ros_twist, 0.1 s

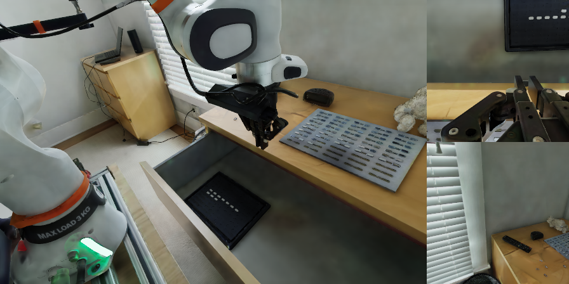R 429 -112 66, 3 -1 -100, -5 100 -2, 12. Camera 121 -403 407, 40 69 -60, 79 -60 -16

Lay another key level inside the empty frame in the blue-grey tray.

twist: {linear: {x: 0.079, y: -0.103, z: -0.001}, angular: {x: 0.02, y: 0.00, z: -0.05}}
gripper: {position: 0.012}
